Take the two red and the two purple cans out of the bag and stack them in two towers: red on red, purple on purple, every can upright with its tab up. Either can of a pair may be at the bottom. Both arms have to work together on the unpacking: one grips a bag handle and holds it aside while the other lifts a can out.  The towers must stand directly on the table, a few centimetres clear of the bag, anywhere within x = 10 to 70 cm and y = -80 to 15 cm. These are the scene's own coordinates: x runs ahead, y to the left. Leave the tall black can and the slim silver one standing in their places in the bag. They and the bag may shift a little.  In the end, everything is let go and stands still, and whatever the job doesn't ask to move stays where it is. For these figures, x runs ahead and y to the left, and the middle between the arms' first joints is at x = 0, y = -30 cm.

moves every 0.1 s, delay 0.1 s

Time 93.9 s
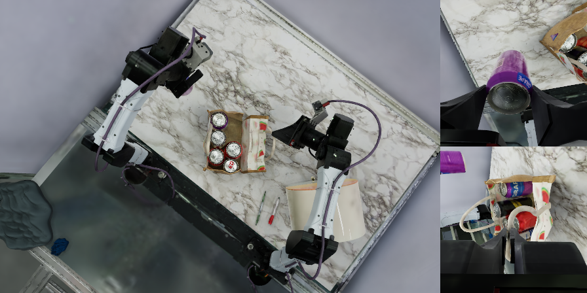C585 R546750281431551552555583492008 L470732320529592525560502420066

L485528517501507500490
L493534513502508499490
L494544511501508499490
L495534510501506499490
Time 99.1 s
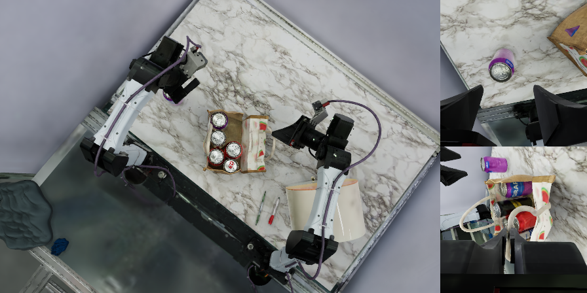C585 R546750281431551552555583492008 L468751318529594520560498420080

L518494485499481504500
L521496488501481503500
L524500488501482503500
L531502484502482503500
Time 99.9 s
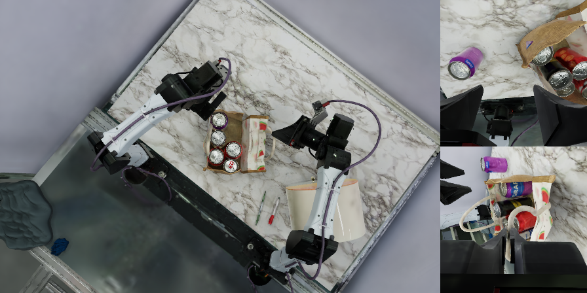C585 R546750281431551552555583492008 L487749304524595522574497433080

L527501488503489502500
L525504489503489502500
L522505491503489502500
L524505492504490502500
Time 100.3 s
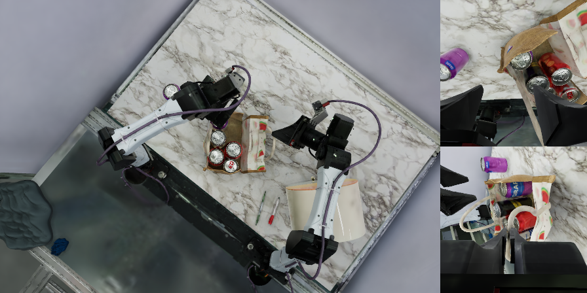C585 R546750281431551552555583492008 L497749298523595523577496436080

L524505491504492502500
L517504496504493502500
L511505500504493502500
L506507502505494502500
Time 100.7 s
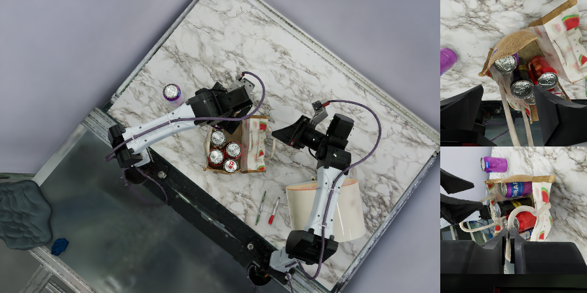C585 R546750281431551552555583492008 L504751293522595523579497438080

L505509502505495502500
L505510502505496502500
L505512503504496502500
L504514503504496503500
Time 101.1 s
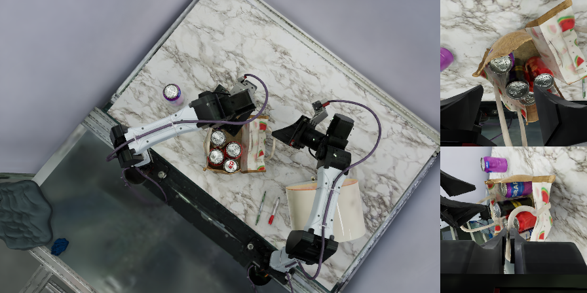C585 R546750281431551552555583492008 L506751292522595523579496439080

L503517503504497504500
L502516503504497504500
L501514504504497504500
L499511506504496503500
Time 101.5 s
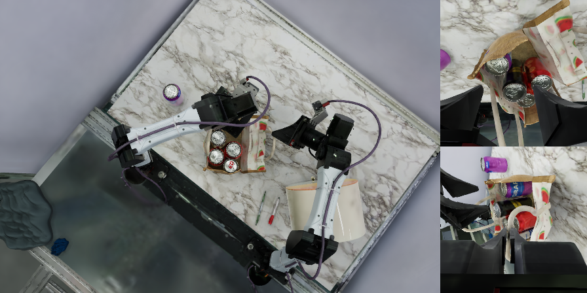C585 R546750281431551552555583492008 L507753291522595523579497439080

L498510506504496503500
L498510506504496503500
L498509506504496504500
L498507505503497503500
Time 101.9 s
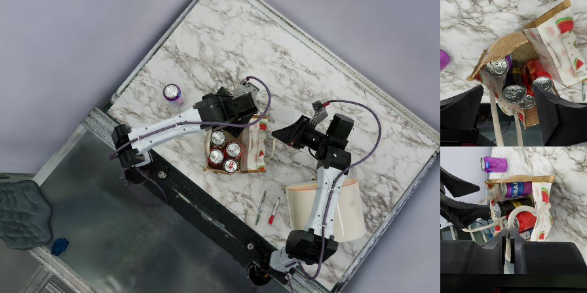C585 R546750281431551552555583492008 L507754291521595524580497439080

L499505504502498502500
L499503502
hold
hold
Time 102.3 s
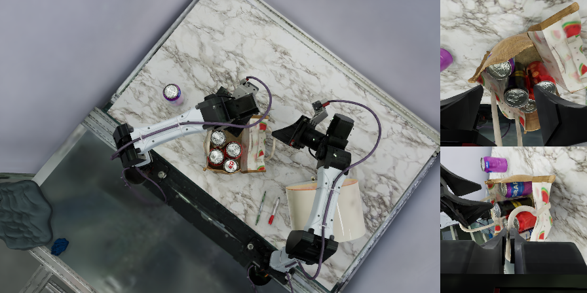C585 R546750281431551552555583492008 L507756293519594527581501441080

hold
hold
L501509503501498498500
L501518507501496496500
L494524512501496497500
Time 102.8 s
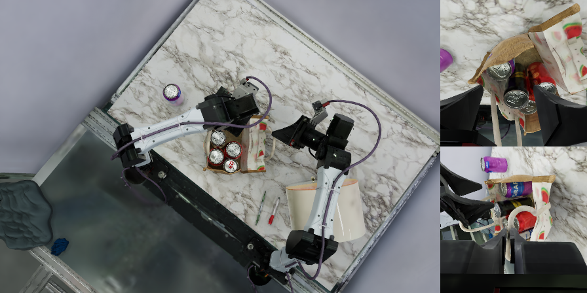C585 R546750281431551552555583492008 L507758293518595527581501442080

L489520516502498495500
L491514516503498493500
L494511513503499492500
L501502508503501493500
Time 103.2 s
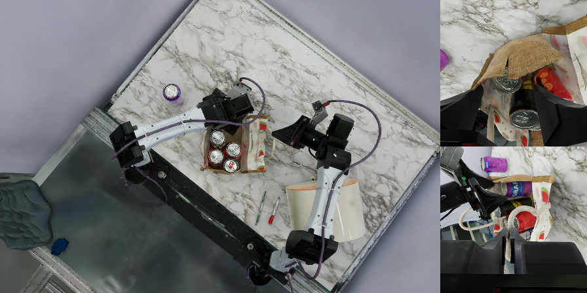C585 R546750281431551552555583492008 L503769295515595527584503446080

L504504505502502494500
L503505504502502496500
L500508503501502497500
L499504502501502498500
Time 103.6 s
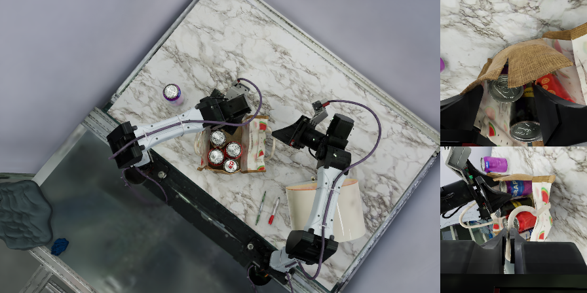C585 R546750281431551552555583492008 L503774296517594528584501446080

L500501502501502498500
L499500502
L498502501
L497503501500502499500
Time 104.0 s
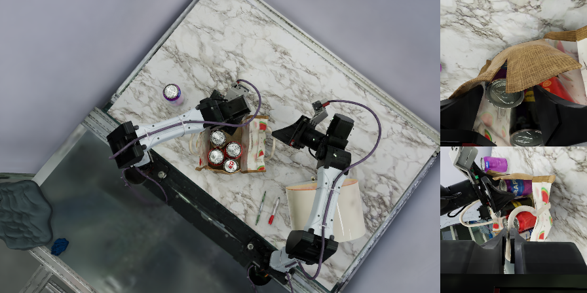C585 R546750281431551552555583492008 L503776296517594528584501446080

L497503501
L498501501500502499500
L498500501
L498497501
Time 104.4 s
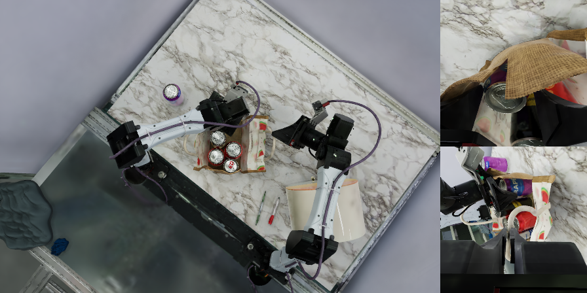C585 R546750281431551552555583492008 L502779295516595528584501446080

L499496501
L498496501
L498496501500502499470
L498496501500502499470
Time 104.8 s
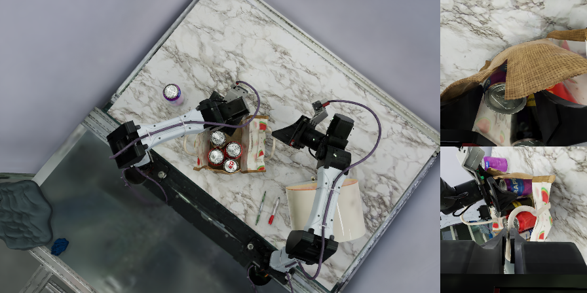C585 R546750281431551552555583492008 L502779296516595528584502446076

L499496501500502499479
L500496500499501499485
L499496500499501499485
L499496500500500499485
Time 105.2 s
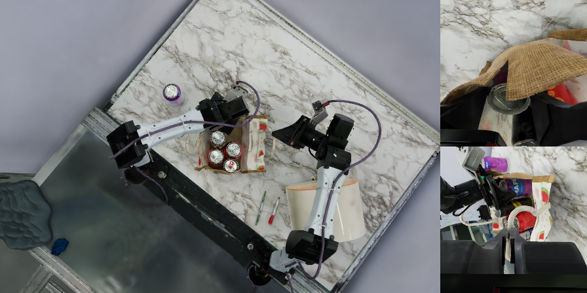C585 R546750281431551552555583492008 L502779296517595528583502445066

L500496500
L500496499
L501496500
L500496500
L501496500
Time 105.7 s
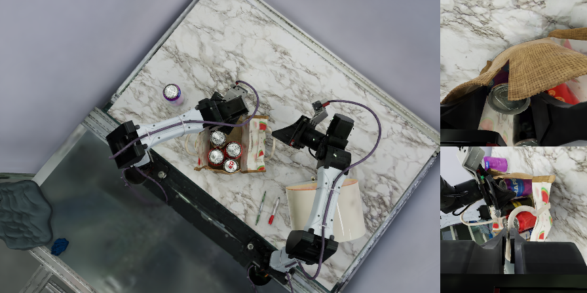C585 R546750281431551552555583492008 L501779296517595528583501445066

L501497500
L502498500
L502499500
L502499500
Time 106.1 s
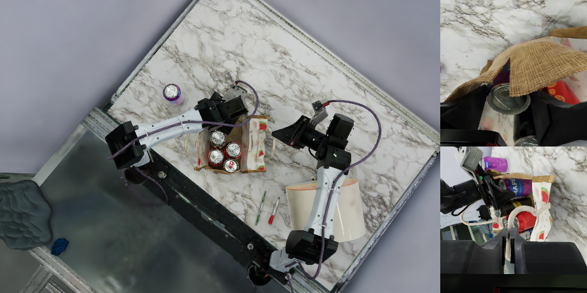C585 R546750281431551552555583492008 L501778296517595528583501445066

L502499501
L501499501
L501499501
L501499501
L501499501
L501499501
L501499501
L501499501
L501499501
hold
L501499501
L501499501
L501499501
L501499501
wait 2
L497489496499500503490
L494479492498500506490
L493461490497500507490
L492451488497501507490
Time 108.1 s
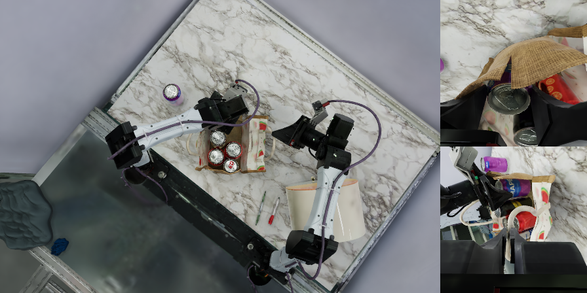C585 R546750281431551552555583492008 L501774295516595528584502445066

L490442489496501507490
L487439491496500508490
L488438492497502507490
L490441493497504506490
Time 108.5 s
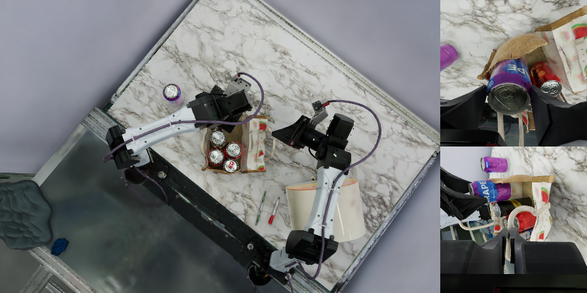C585 R546750281431551552555583492008 L503751295519594529584500445066

L487451504499509503490
L484458515501515501490
L475479522500519503490
L468495528498520506490
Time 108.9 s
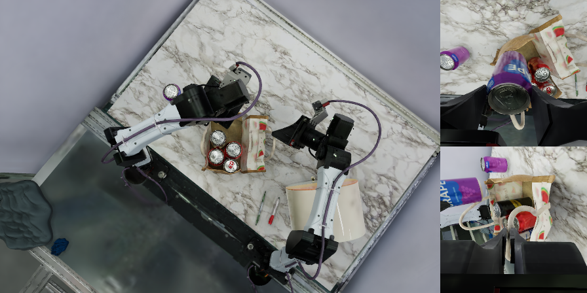C585 R546750281431551552555583492008 L501731297526591532581497441066

L466507528497521507490
L478508515497519504490
L477507511497519502490
L474505509497519501490
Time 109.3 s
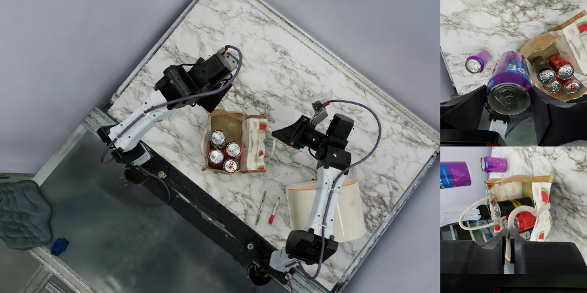C585 R546750281431551552555583492008 L490730308523593530575503434066

L469505513496519501490
L475505513497515501490
L474508513498516501490
L475510511497518500490
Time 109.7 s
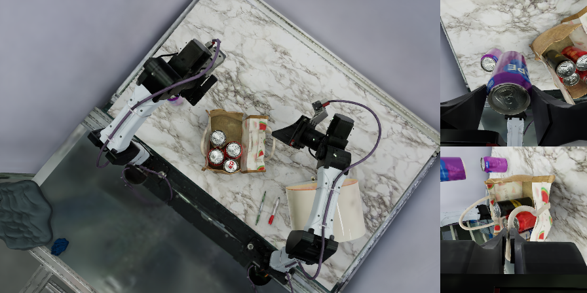C585 R546750281431551552555583492008 L479728313524593528569504427066

L471511514497519499490
L467512520500516498490
L468515521501515498490
L475517518501515497490
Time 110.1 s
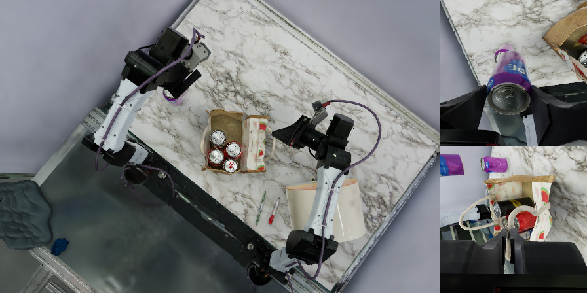C585 R546750281431551552555583492008 L467730318524594525563505422066

L486521514502513495490
L496525509503512494490
L502527505503511494490
L505522504504510493490
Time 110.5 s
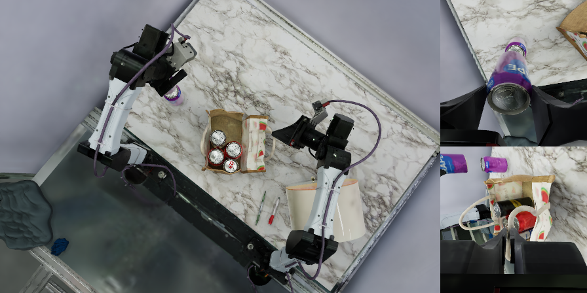C585 R546750281431551552555583492008 L458736321524594525559506419066

L506517507504508493490
L508515507502506494490
L509514506500506495490
L509515505499505495490
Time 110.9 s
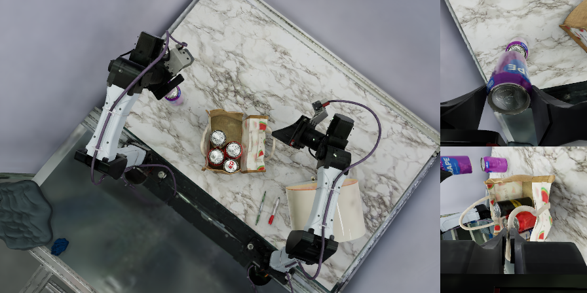C585 R546750281431551552555583492008 L456739320526593527556508418066

L509517503498505496490
L508517501498504496490
L508515500498504496490
L508511501499504495490
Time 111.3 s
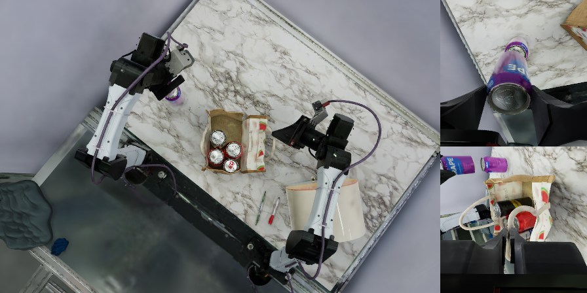C585 R546750281431551552555583492008 L456743320526593526556507417066

L508509502499504495490
L509507503499504495490
L509508503499504495490
L509508502498504496490
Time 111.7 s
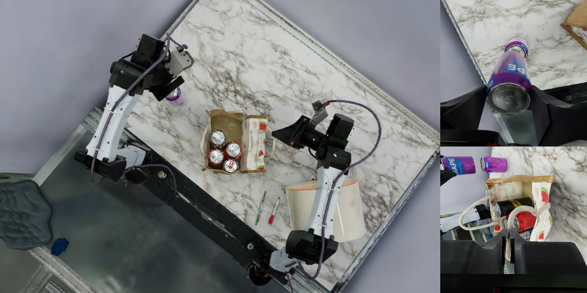C585 R546750281431551552555583492008 L456743320526593526556507418066

L509508502498504496490
L508507502498504496490
L506505502499503497490
L504504502499502498490
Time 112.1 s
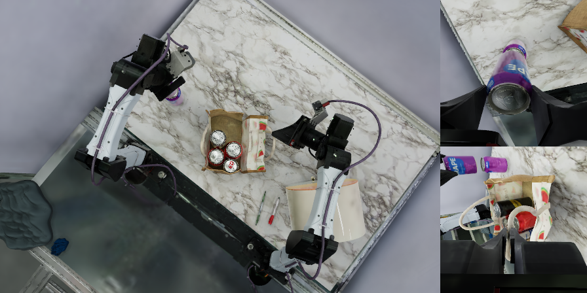C585 R546750281431551552555583492008 L457744320529592525554505416066

L502503501
L501502501
hold
hold
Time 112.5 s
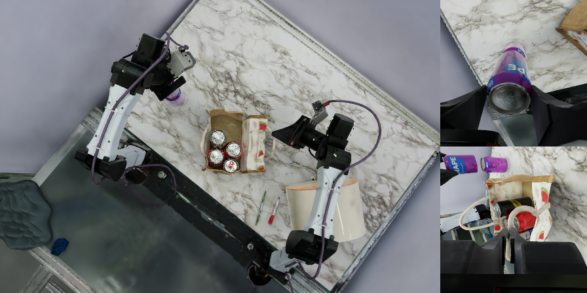C585 R546750281431551552555583492008 L458745320532592525553504415066

L499502500
hold
hold
hold
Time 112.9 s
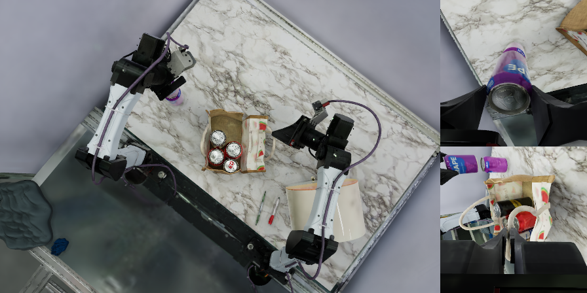C585 R546750281431551552555583492008 L458745321531592524553504415066

hold
L499501497
L498502495
L498505496498500501490
L499506498497500501490
L500503500
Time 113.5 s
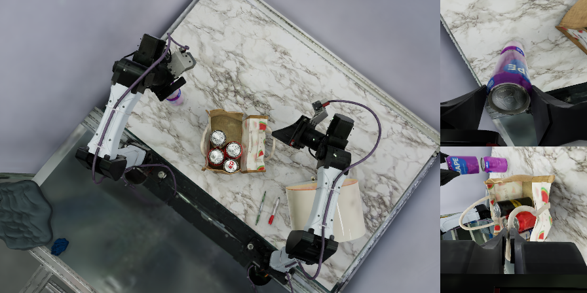C585 R546750281431551552555583492008 L458746320531592523553503415066

L501505501498500501490
L501506501497500502490
L501505501
L501503500
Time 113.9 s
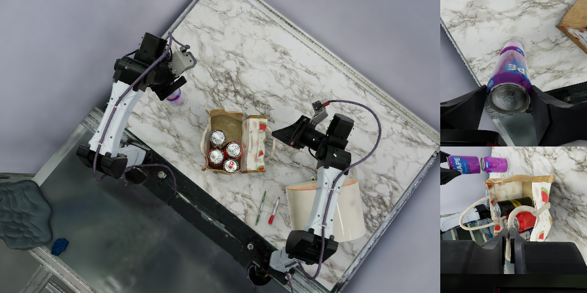C585 R546750281431551552555583492008 L458748321530593521553502415066

hold
L500498499
L500498499
L500498499
L500498499
L500498499
L499498499
L499499499
L499498499
L499498499
L499499499
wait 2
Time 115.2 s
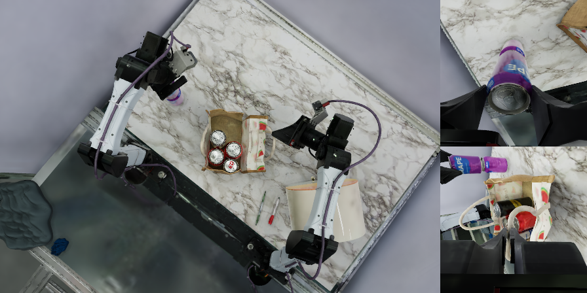C585 R546750281431551552555583492008 L458749321529594519553501415066

hold
hold
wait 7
L499499497499500500515
L497500494498500500515
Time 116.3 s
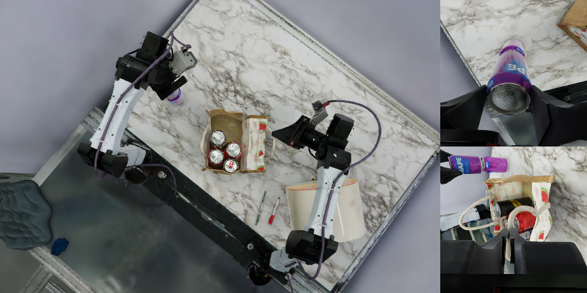C585 R546750281431551552555583492008 L458749321528594519553501415066

L496488491496500501513
L495478488493500502500
L500460493497502500500
L505452497500504499500
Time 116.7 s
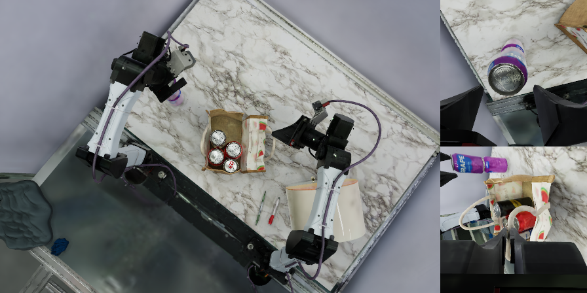C585 R546750281431551552555583492008 L457741320530593523553504415080

L520469493499512500500
L533489487497519501500
L528509486493518503500
L530517487492520504500
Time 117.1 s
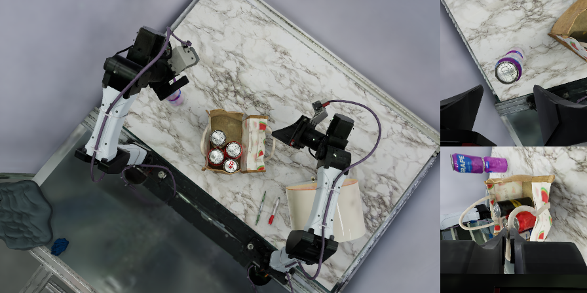C585 R546750281431551552555583492008 L464727318536590527545509411080

L533517489493522504500
L541516487495527503500
L547516484496530503500
L546516484496530503495
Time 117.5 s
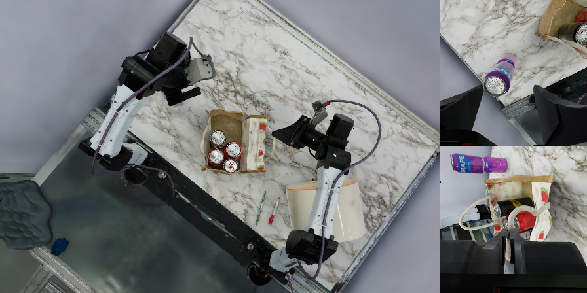C585 R546750281431551552555583492008 L474729314538591517525507403080

L546515485497529502495
L546515486497530502495
L546516485497530502500
L545517484498530502500
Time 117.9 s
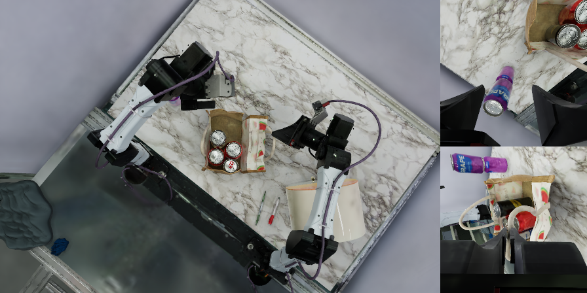C585 R546750281431551552555583492008 L487730308540591507497509400075

L544518481498530502500
L541519479498530502500
L540519479498531502500
L537521477498531502500
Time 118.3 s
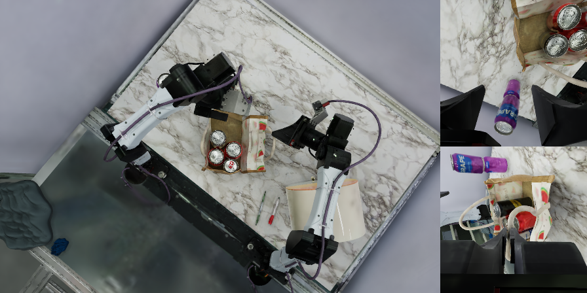C585 R546750281431551552555583492008 L500732302540592497470510405074

L534523474498531503500
L528525469497531504500
L525526467497531503500
L519528464497530504500
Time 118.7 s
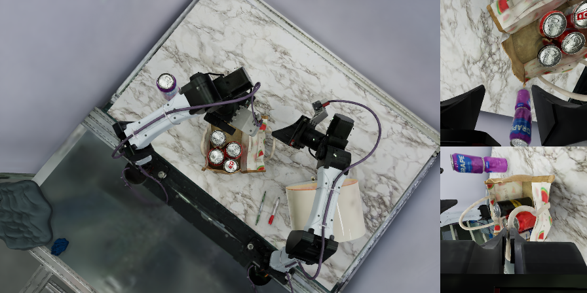C585 R546750281431551552555583492008 L509736294537592488445512417074

L513531461496530506500
L510536459496530508500
L509537458496530508500
L510541459497527506500
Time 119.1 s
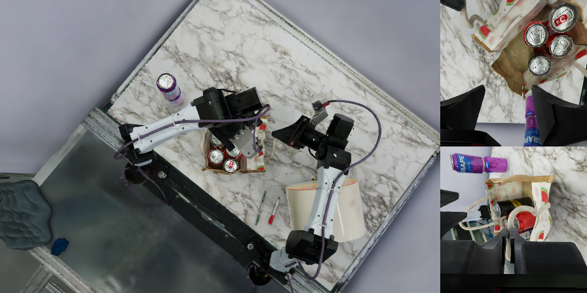C585 R546750281431551552555583492008 L513740282531593480424511436074

L512545461497525505500
L511541470497520503500
L508539478497514500500
L504538484497509498500
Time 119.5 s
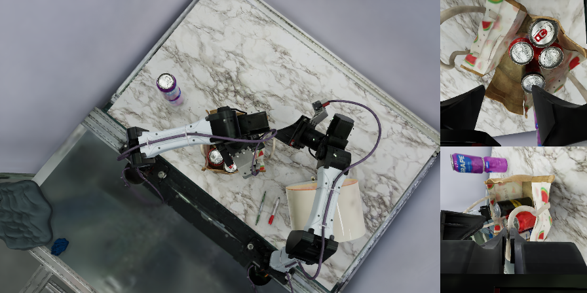C585 R546750281431551552555583492008 L515749271521594474412507454074

L500538485497507498500
L501529488498506497500
L502523489498505497500
L499521492497504498500
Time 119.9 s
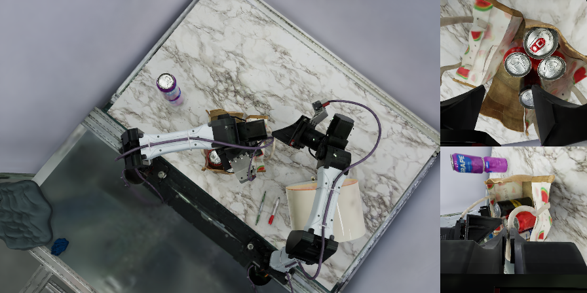C585 R546750281431551552555583492008 L515758268521594473410509458074

L496522494497503500500
L494521494497502502500
L494519494497502502500
L493518494497502502500
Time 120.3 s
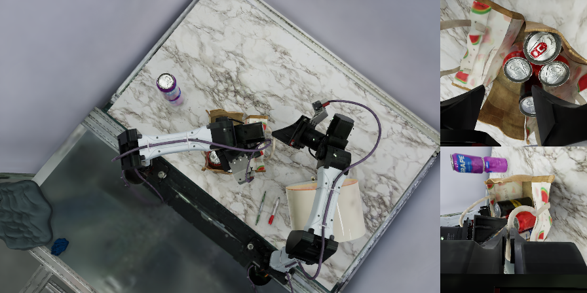C585 R546750281431551552555583492008 L515762268523594473410511458074

L492519493497502502500
L491518493497502503500
L493515494497502503500
L494513494497502503500
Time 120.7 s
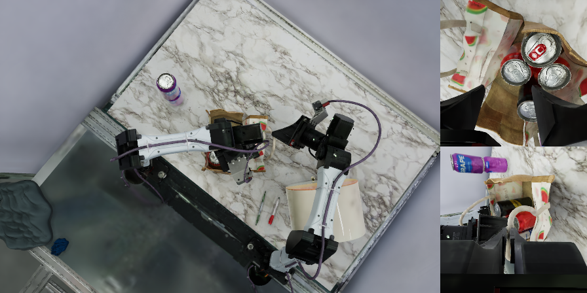C585 R546750281431551552555583492008 L514764267524593473410511459074

L494512495497502503500
L493512495497502503500
L492512495496502504500
L492512494496501504500
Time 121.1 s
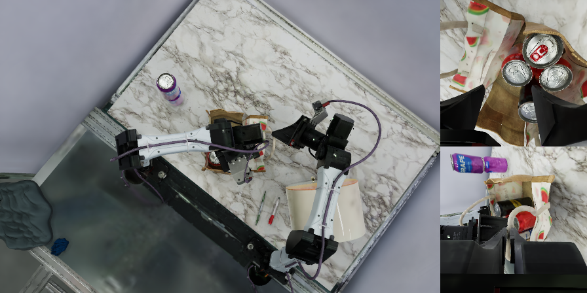C585 R546750281431551552555583492008 L514765267524593473410512459074

L493510495497501503500
L495507496498501502500
L498503498
hold
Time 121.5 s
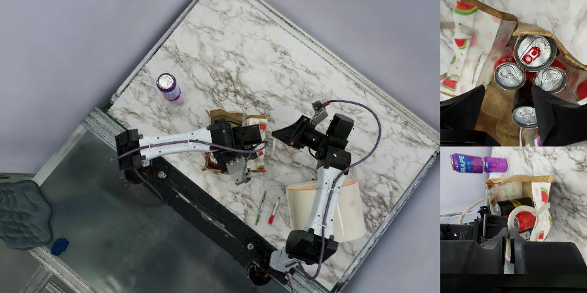C585 R546750281431551552555583492008 L512767266521593471409508459074

hold
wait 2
L502500506500499500500
L503501512500497500500
L503503512500496501500
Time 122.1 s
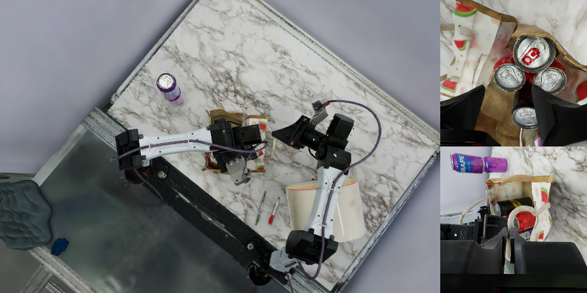C585 R546750281431551552555583492008 L512767266521593470409508460074

L503505512500496502500
L503510508499497504500
L504514505499498505500
L506518500499500506500
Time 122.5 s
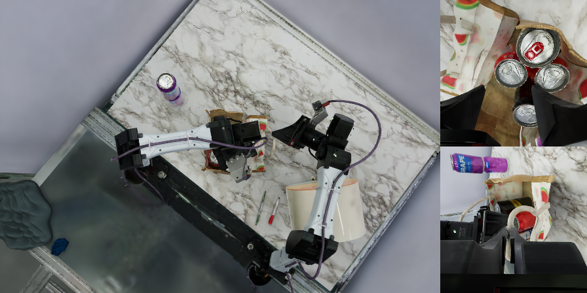C585 R546750281431551552555583492008 L512768268521593471410507458074

L507519496499502507500
L509518494499502506500
L509517494499502506500
L508514493499502506500
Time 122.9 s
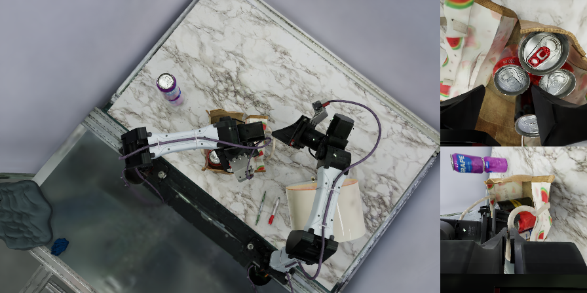C585 R546750281431551552555583492008 L514773268517594470409503458074

L507512495499502505500
L505512496499501505500
L504513496499501505500
L504513497499501505500
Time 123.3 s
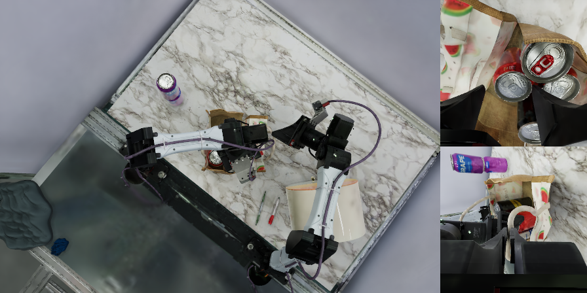C585 R546750281431551552555583492008 L515774267514594469409501460074

L504513497499501505500
L504513497500500504500
L504510498500500503500
L504507499
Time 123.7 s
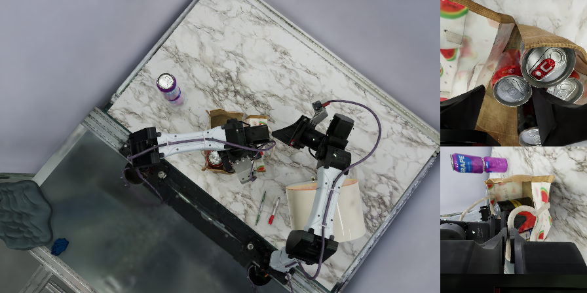C585 R546750281431551552555583492008 L515776266512594468408498460074

L504507500
L502506498500500502476
L500503497500501501476
L502499497501501500483
